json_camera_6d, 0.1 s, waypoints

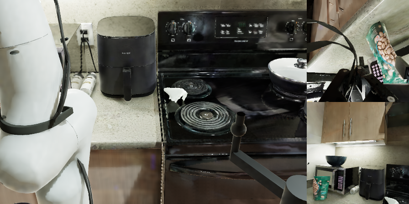R -551 30 1010, 40 34 85, -70 -49 53, 59. Camera 697, 0 -86 -51
{"arm": {"position": [-0.551, 0.030, 1.010], "rotation": [-0.595, 0.803, -0.039, -0.695, -0.490, 0.526], "gripper": 0.059}}

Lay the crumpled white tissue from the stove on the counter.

{"arm": {"position": [-0.512, 0.020, 0.986], "rotation": [-0.670, 0.736, -0.097, -0.637, -0.503, 0.584], "gripper": 0.060}}
